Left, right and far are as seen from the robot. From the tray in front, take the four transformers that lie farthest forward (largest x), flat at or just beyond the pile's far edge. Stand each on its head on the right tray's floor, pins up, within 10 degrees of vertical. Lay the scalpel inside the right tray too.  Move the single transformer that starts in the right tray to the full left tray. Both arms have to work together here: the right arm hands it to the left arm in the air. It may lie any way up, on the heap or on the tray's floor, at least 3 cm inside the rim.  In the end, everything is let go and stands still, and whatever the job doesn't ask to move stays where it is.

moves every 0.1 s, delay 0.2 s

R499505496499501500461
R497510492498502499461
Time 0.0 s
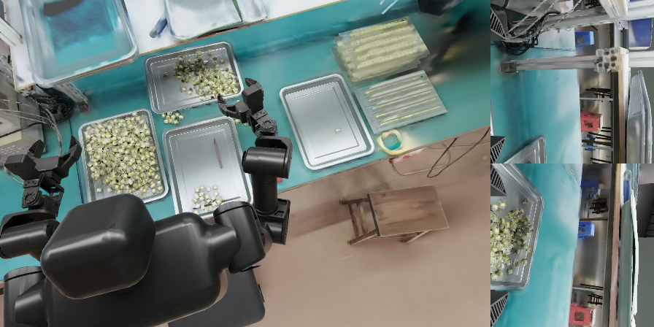C574 R486701380449526582585498553094e515732266 L354705337486527595599499515095e379735220

R493523481494503498466
R490533472492505497480
R485544462490506496495e498501454
R482552455488507496500e497498446
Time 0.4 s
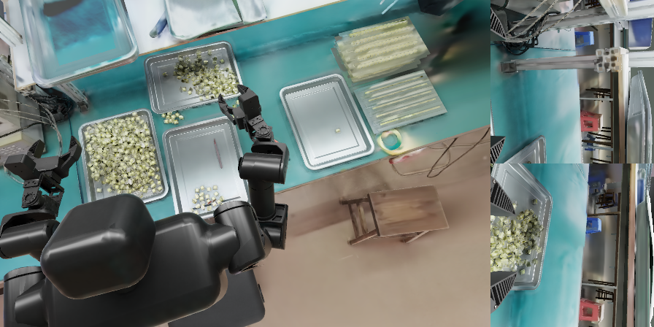C574 R485708375454532583587499549059e514732260 L354705337486527595599499515095e379735220

R482555452487508495500
R481556452487507495500
R480554454488506497500
R482553456488507497500
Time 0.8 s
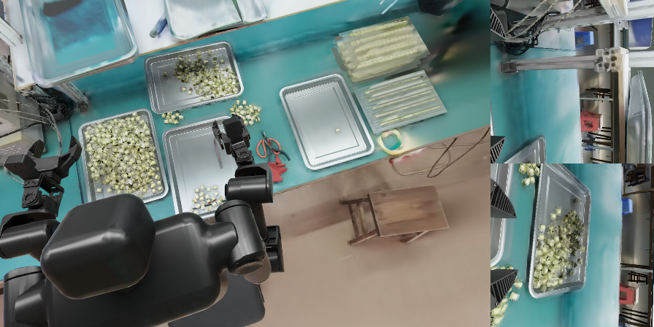C574 R480729358467548581593500537057e511731240 L354705337486527595599499515095e379735220

R487544464490505497500
R489536473492503498500
R494524484496502499500
R496514492
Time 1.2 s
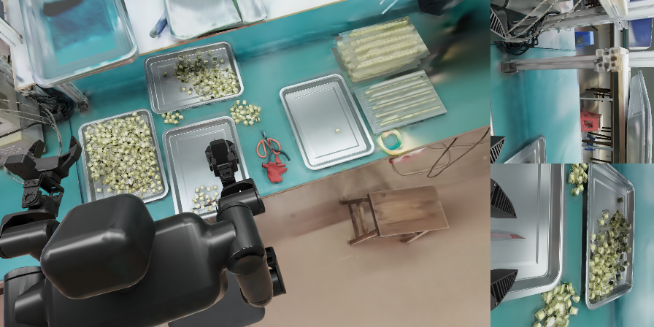C574 R474748343478561576596500528057e511726224 L354705337486527595599499515095e379735220

R499507497e510498501
R500503498e509500504
R503501500
hold
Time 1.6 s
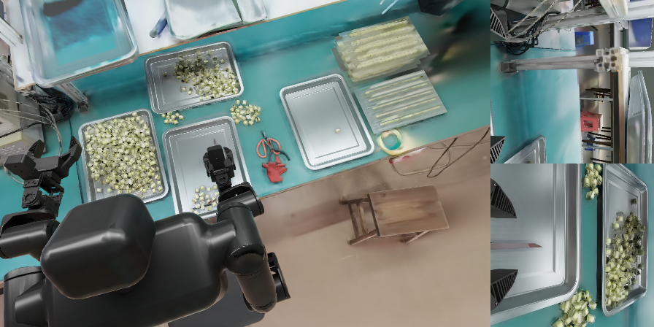C574 R472753340478562575596501528057e513724220 L354705337486527595599499515095e379735220

hold
hold
R501504500499500499465
R501507501499500499465
R500505501500500500473
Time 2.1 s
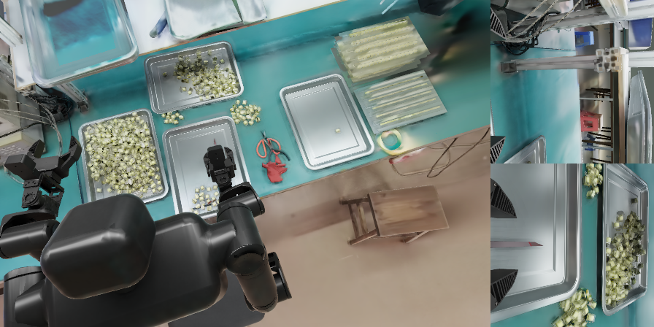C574 R473753340478563575596500528053e514724221 L354705337486527595599499515095e379735220

R499504501500500500490e514498504
R499507500e519497505
R502505501
R500505500
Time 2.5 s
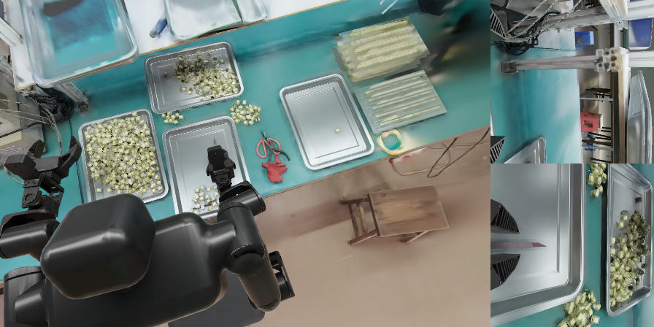C574 R472755340479563575596500527023e517724221 L354705337486527595599499515095e379735220

R500506500
R499507499e518496504
R499507498e522495506
R501507499
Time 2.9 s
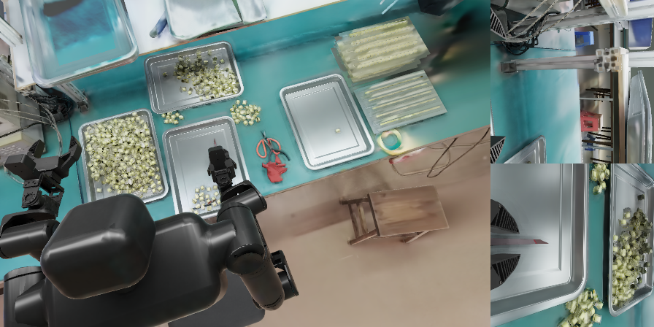C574 R473757340479563575596500527023e520723222 L354705337486527595599499515095e379735220

R500507499
R499508499e514496504
R499510498e518495506
R500512497
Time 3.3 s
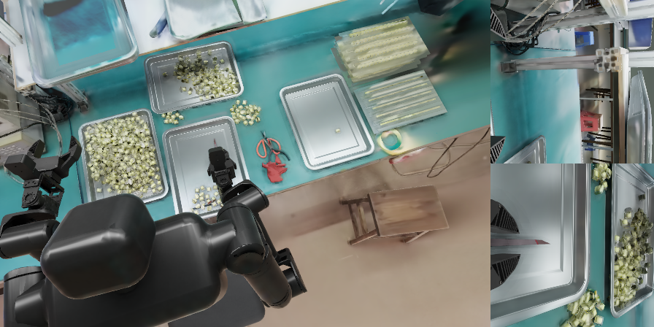C574 R473759341479562576596500527023e525722224 L354705337486527595599499515095e379735220

R500500500500500500500
R500500500
hold
hold
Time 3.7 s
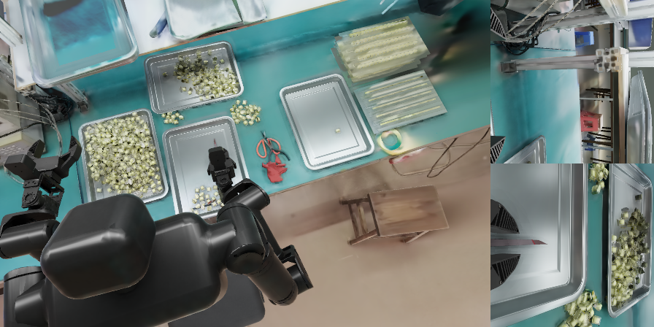C574 R473759342479561576596500527023e529721226 L354705337486527595599499515095e379735220

R500501500500500500477
R500501500500500500477
R500501499500500500485
R500501499500500500493e507498503
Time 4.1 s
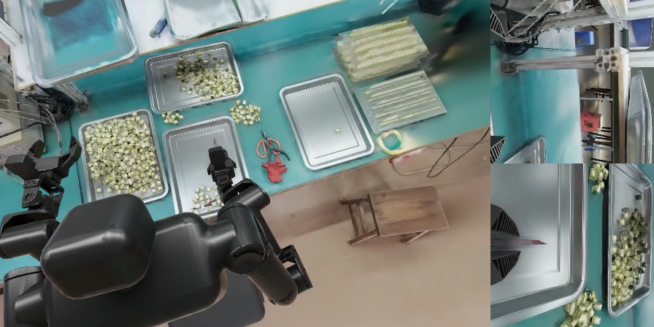C574 R473758342479561576596500527015e529721226 L354705337486527595599499515095e379735220

R500501499500500500493e507498503
R500501499500499500493
hold
hold
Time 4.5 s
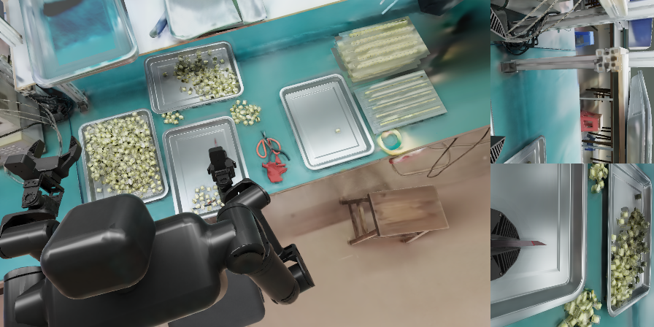C574 R473758342479561577596500527008e530721227 L354705337486527595599499515095e379735220

hold
hold
hold
hold
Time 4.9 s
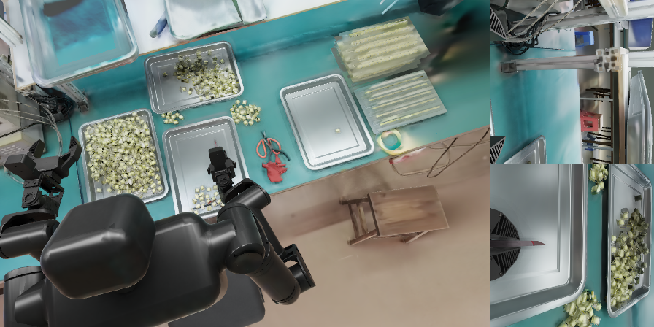C574 R473758342478561577596500527008e531720227 L354705337486527595599499515095e379735220

R500496500
R500492500
R502481501
R505470504e504503510
